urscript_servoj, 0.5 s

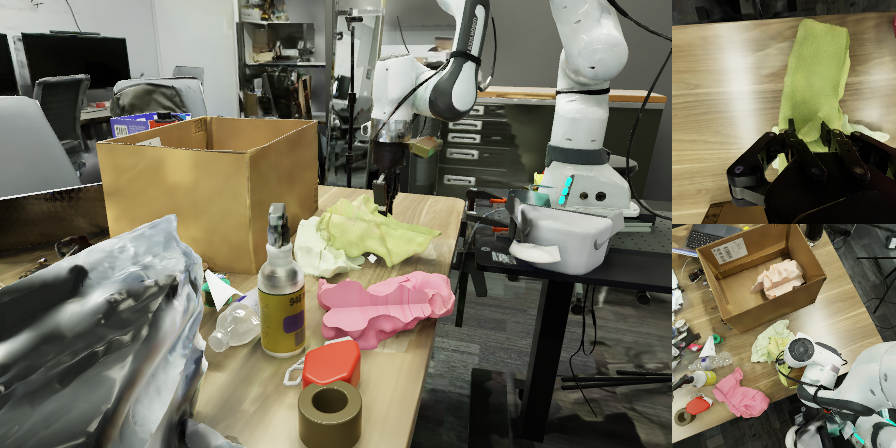R joints 1 20 21 -145 -24 164 48, 405 207 98, 1 3 -100, 10 99 3, 32. Camera 204 1222 456, 28 -89 -35, -95 -30 0
servoj([0.0154, 0.3567, 0.3591, -2.5391, -0.4201, 2.8707, 0.8449])
rq_move(156)

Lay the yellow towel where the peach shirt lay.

servoj([-0.2437, 0.0412, 0.5168, -2.6105, -0.0510, 2.6412, 0.3042])
rq_move(254)
